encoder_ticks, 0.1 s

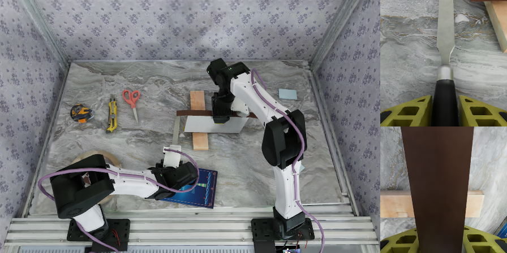R joints 25 121 111 -75 -6 114, 376 -99 126, 1 12 -99, -100 -4 -2, 22. L joints -66 95 37 -4 -41 -49, 233 67 37, 74 -3 -67, -7 -100 -4, 21. Camera -144 3 971, 49 0 -87, 0 -100 0
2336,3430,3309,1193,1977,3347,22,1292,3134,2467,2000,1577,1491,21

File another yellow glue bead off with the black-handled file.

2337,3442,3318,1185,1979,3345,0,1287,3131,2479,2020,1551,1485,0
